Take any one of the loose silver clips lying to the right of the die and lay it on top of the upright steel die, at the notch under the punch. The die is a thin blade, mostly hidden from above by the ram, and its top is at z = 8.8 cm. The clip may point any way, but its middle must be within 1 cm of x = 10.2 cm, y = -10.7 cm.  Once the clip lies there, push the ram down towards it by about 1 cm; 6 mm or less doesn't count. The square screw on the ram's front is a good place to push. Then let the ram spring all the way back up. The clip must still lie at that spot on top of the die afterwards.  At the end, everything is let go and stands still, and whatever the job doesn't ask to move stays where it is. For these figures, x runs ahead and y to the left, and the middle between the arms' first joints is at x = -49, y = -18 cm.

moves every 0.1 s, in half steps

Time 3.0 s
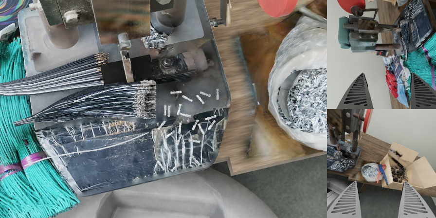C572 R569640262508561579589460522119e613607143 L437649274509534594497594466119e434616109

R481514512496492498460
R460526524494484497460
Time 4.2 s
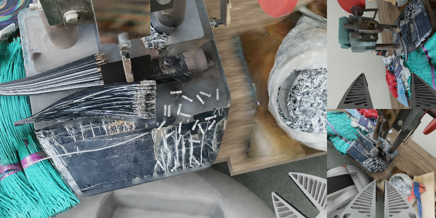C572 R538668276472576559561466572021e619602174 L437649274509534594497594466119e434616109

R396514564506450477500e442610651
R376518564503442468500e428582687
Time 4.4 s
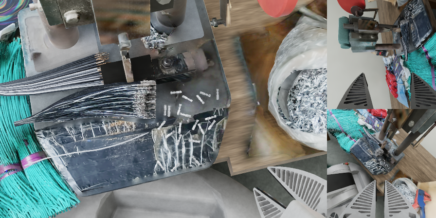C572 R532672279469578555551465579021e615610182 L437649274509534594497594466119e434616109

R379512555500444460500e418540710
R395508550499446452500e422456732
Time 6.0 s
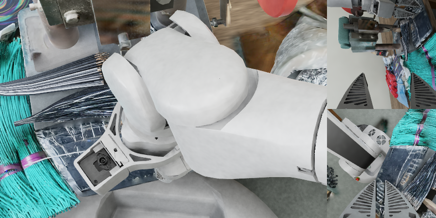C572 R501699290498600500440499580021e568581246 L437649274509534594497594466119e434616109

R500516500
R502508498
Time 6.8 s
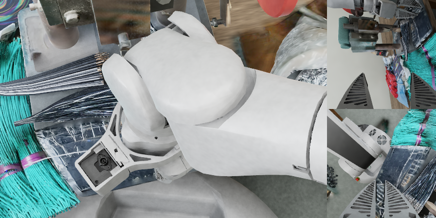C572 R502700290498600499439500579021e567582246 L437649274509534594497594466119e434616109

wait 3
R500508498
R500516496500502500500
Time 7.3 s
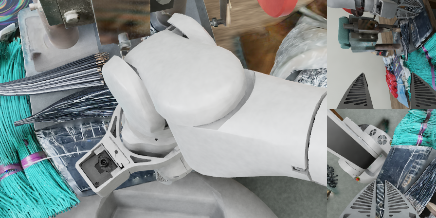C572 R502702289498600499439500579021e567583246 L437649274509534594497594466119e434616109

R498514496
R500512500
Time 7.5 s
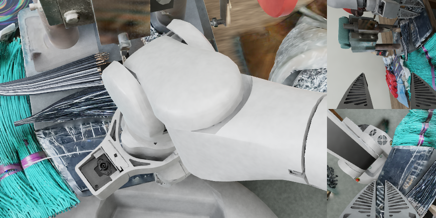C572 R501703289498600499439500580021e567584246 L437649274509534594497594466119e434616109

R500514502
R500512502
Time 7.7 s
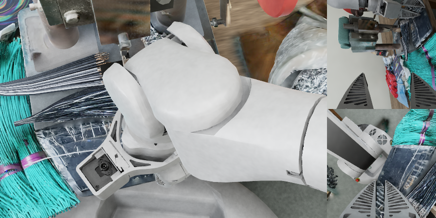C572 R502704289498600499440500580021e567585246 L437649274509534594497594466119e434616109

R500508500
hold
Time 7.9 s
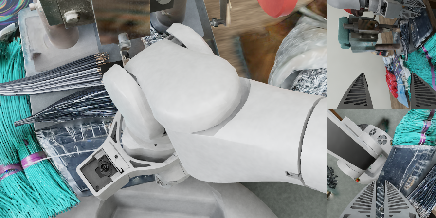C572 R502704289498600499440500580021e567585246 L437649274509534594497594466119e434616109

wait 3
R500500502
R500498502
R502498504
R505498506
R505500506
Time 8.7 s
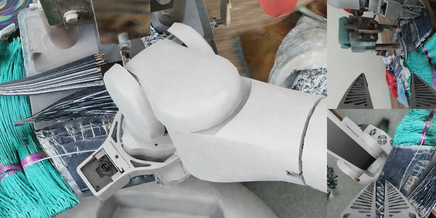C572 R502704289498600499440500580021e567585246 L437649274509534594497594466119e434616109

R503500506
R503502506
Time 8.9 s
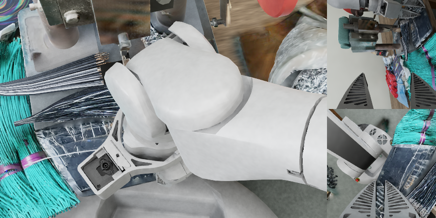C572 R502704289498600499440500580021e567585246 L437649274509534594497594466119e434616109

R502502504
hold
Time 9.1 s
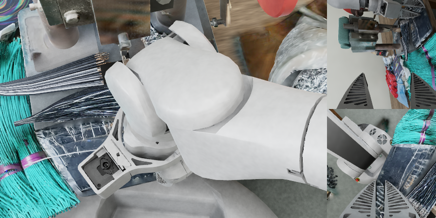C572 R502704289498600499440500580021e567585246 L437649274509534594497594466119e434616109

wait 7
R502502502500502500491
R502502502500502500491
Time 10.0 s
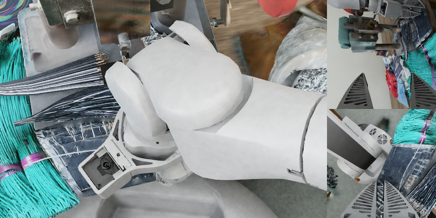C572 R502705289499600499440500580016e567585246 L437649274509534594497594466119e434616109

R500502504500502500495
R500498502
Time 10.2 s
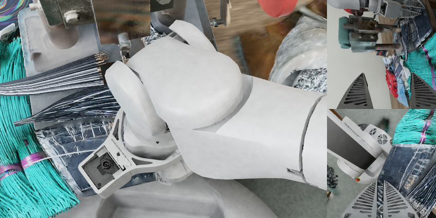C572 R502705289499600499440500580014e567585246 L437649274509534594497594466119e434616109

hold
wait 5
R500486502504490498500
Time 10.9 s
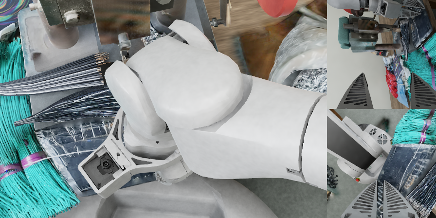C572 R502704289499600499439500579014e566584246 L437649274509534594497594466119e434616109

R500474500505478493500
R496462504509468491500
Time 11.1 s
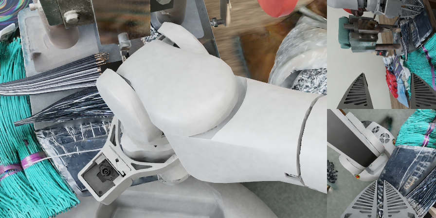C572 R503702289502600501432501573014e566582246 L437649274509534594497594466119e434616109

R495458507511464491500
R493450513513458491500
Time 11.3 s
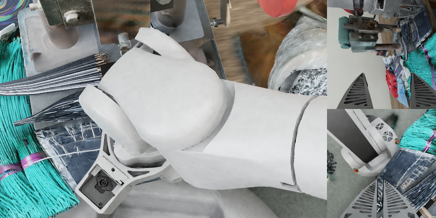C572 R502698290505600506423500563014e565577246 L437649274509534594497594466119e434616109

R492446519517452490500
R487444530521448490500
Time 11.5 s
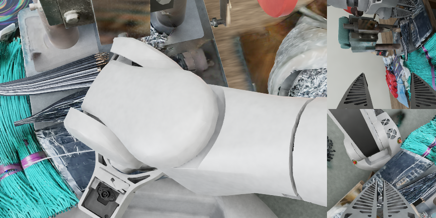C572 R502693292507599513412500548014e565572247 L437649274509534594497594466119e434616109

R484442536523444489500
R481446544523446491500
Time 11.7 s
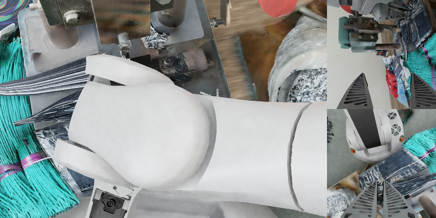C572 R500688296507597523405500530014e564566246 L437649274509534594497594466119e434616109

R479452549524450495500
R481462548524456497500
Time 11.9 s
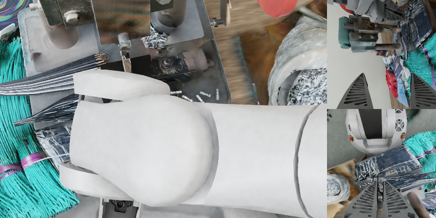C572 R498684302504594533401500512014e565562246 L437649274509534594497594466119e434616109

R483468548524462497500
R485474546520468500500
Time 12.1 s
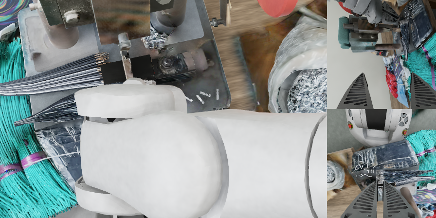C572 R496682307500591540400500499014e565559245 L437649274509534594497594466119e434616109

R484480542518472502500
R486486538518478502500
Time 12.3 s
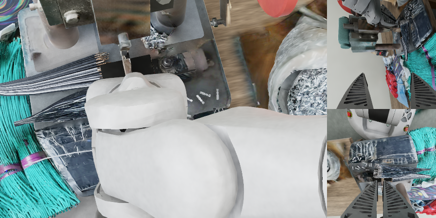C572 R495681311495589546401500489014e566558245 L437649274509534594497594466119e434616109

R488490534516482502500
R489492529515484504500
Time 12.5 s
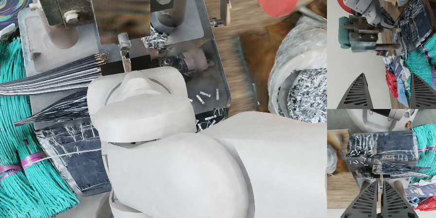C572 R494680314491586550402501482014e567558245 L437649274509534594497594466119e434616109

R491494527515486504500
R494494517508494503500
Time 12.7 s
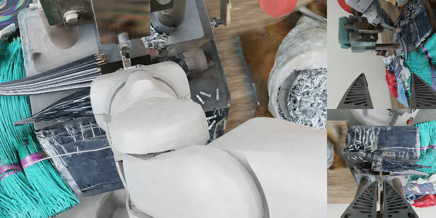C572 R493680316488584554402501478014e568558244 L437649274509534594497594466119e434616109

R496494504
R496496502
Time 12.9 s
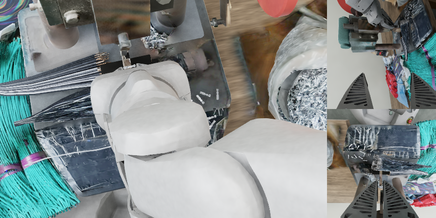C572 R493680316488583554402500478014e568558244 L437649274509534594497594466119e434616109

R496496502
R496496502
R496496502
R498496502
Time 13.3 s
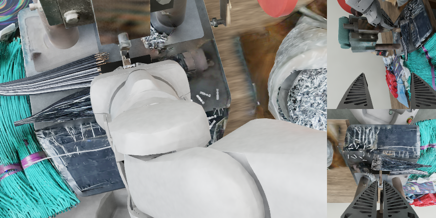C572 R493680317488583554402500478014e568558244 L437649274509534594497594466119e434616109

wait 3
R497502506
R495508513
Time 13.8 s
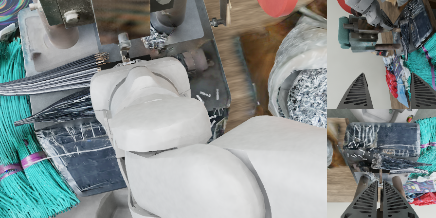C572 R493679318488583555402500478014e568558244 L437649274509534594497594466119e434616109

R495512509
R495514507
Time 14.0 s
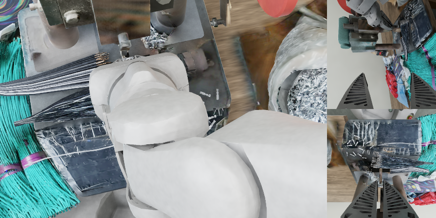C572 R493680319488583555402500478014e567559245 L437649274509534594497594466119e434616109

R495514511
R496512504
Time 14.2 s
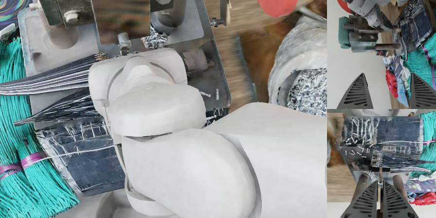C572 R492681321488583555402500478014e567560245 L437649274509534594497594466119e434616109

R496512500
R496514502
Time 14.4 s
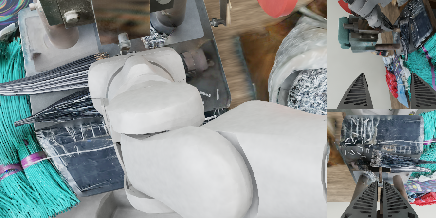C572 R492681321488583555402500478014e566560245 L437649274509534594497594466119e434616109

R498514502
R498514498
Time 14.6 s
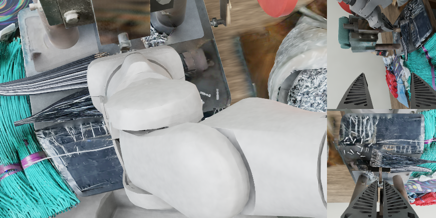C572 R492682322488583555402500478014e566561245 L437649274509534594497594466119e434616109

R500512496
R502508496
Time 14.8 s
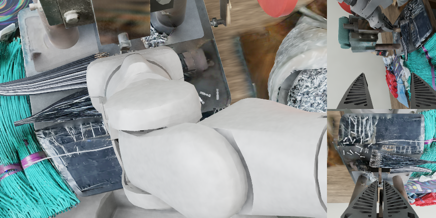C572 R491682322487583555402500478014e566561246 L437649274509534594497594466119e434616109

R502506496
R502506496
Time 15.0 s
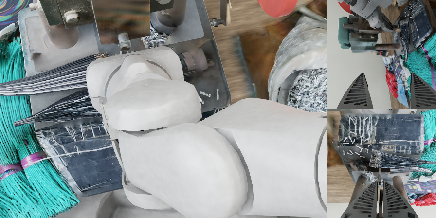C572 R491683322487583555402500478014e566561246 L437649274509534594497594466119e434616109

R502506498
R502504500
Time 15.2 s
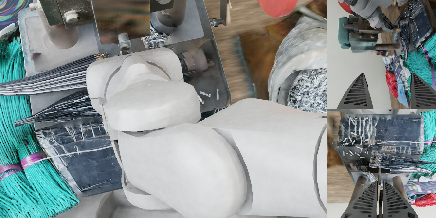C572 R491683322488583554402500478014e566562246 L437649274509534594497594466119e434616109

hold
hold
hold
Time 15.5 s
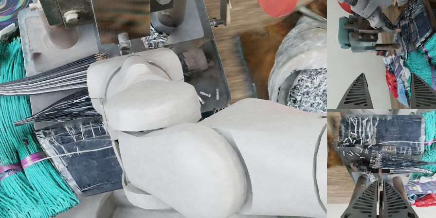C572 R492683322488583554402500478014e566562246 L437649274509534594497594466119e434616109

R500500500500500500508
R500500500500500500508
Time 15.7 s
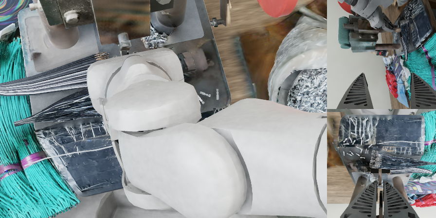C572 R492683322488583554402500478018e566562246 L437649274509534594497594466119e434616109

R500500500500500500505
hold
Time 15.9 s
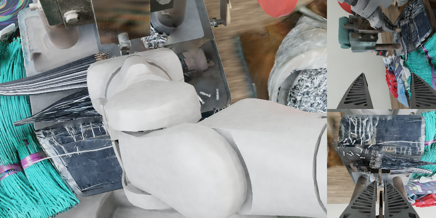C572 R492683322488583554402500478020e566562246 L437649274509534594497594466119e434616109

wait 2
R502496496
R501494492
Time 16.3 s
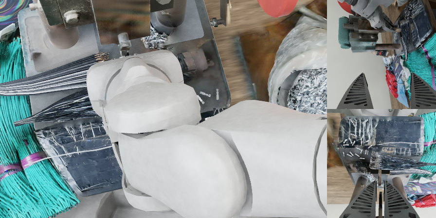C572 R491684320488583554403500478020e566561246 L437649274509534594497594466119e434616109

R505488487
R506482485
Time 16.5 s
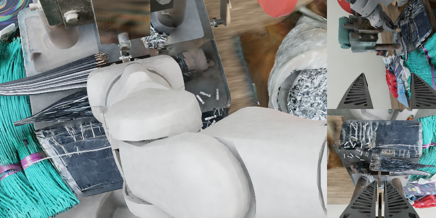C572 R492683319488584553403500478020e567560245 L437649274509534594497594466119e434616109

R509470475506498501500
R510458467513496505500
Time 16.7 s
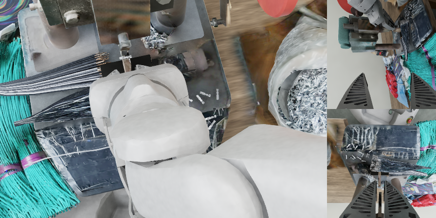C572 R493680315486582555403500476020e569558244 L437649274509534594497594466119e434616109

R509446471523490510480
R508438477534484512480
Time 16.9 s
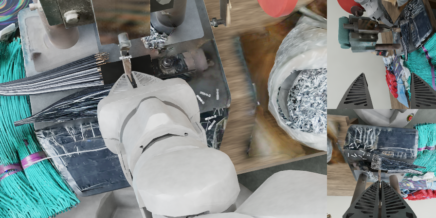C572 R494676312481576562404500471002e573555242 L437649274509534594497594466119e434616109

R504436481536484514500
R500438484536484516500
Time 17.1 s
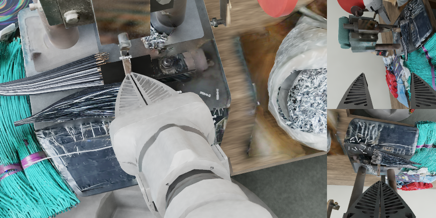C572 R494670310473566570407500464000e577554240 L437649274509534594497594466119e434616109

R501432488536484516500
R501426488536486516500
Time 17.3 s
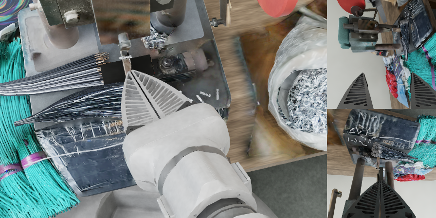C572 R495663309465554576409500458000e579553239 L437649274509534594497594466119e434616109

R496416498532490515500e527506489
R494414503526496515500e533508486
